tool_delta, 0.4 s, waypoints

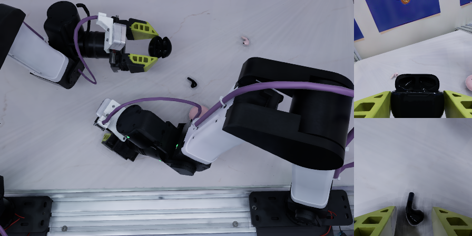R -144 689 277, -69 59 43, 48 -7 87, 35. L -51 590 430, 100 2 -3, -4 27 -96, 50. Camera 706, 0 91 41, 100 0 0

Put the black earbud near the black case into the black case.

R499500500499500501492 L500500500500500500459
